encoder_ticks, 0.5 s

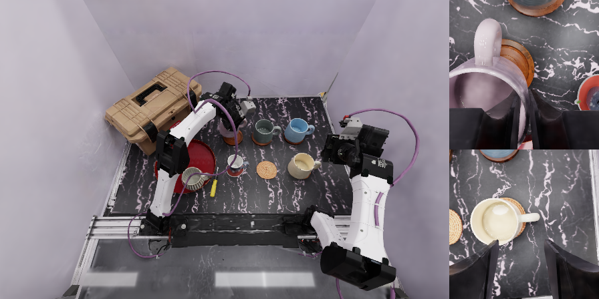R joints -21 51 58 -52 -12 -10, 229 -366 218, 73 -7 -68, -10 -99 -1, 51. L joints -31 130 125 -56 23 33, 424 -11 127, 17 -56 -81, -94 -34 3, 7. Camera -126 23 852, 51 2 -86, 0 -100 -3
1808,2626,2712,1458,1914,1931,51,1692,3526,3466,1407,2305,2418,7

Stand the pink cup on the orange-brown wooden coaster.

1808,2626,2713,1458,1914,1930,51,1698,3601,3525,1336,2397,2540,0
